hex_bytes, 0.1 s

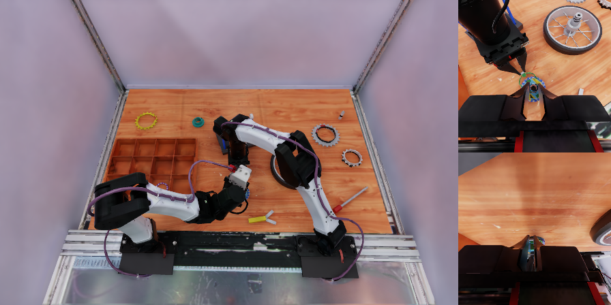R 21 911 443, 3 100 -9, 100 -3 2, 11. L 28 872 374, 46 45 77, 86 1 -51, 22. Camera 936, -2 86 51, 100 2 0

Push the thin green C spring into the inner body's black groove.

7DD8067FE800800800FFF800800800800800800FFF
